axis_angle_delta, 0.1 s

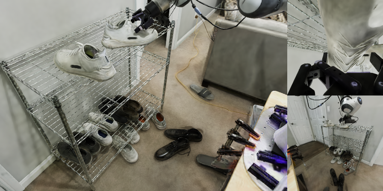R 839 -51 220, 39 75 -54, -89 45 -1, 88. Camera 200 664 647, 44 -58 -69, -78 -62 2

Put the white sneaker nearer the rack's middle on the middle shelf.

position: 0.4 0.2 -0.2; rotation: -0.11 0.54 -0.83 1.1; gripper: 8.8
